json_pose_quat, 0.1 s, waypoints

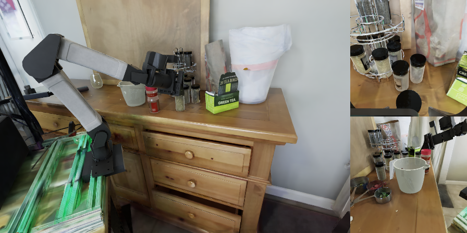R 353 109 92, 74 57 -35, 61 -80 -1, 64. Camera 119 -593 355, 26 85 -46, 94 -33 -8
{"arm": {"position": [0.353, 0.109, 0.092], "rotation": [0.184, -0.780, -0.262, -0.538], "gripper": 0.064}}

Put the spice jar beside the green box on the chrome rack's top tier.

{"arm": {"position": [0.371, 0.123, 0.081], "rotation": [0.181, -0.783, -0.253, -0.539], "gripper": 0.063}}
